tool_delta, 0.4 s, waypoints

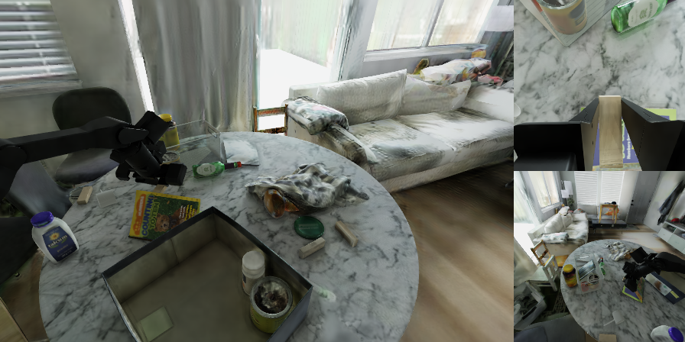R -279 471 607, 8 90 43, 99 -2 -16, 20. Camera 562, 1 57 82, 100 -1 0

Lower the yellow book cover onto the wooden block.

R489506490498493499493
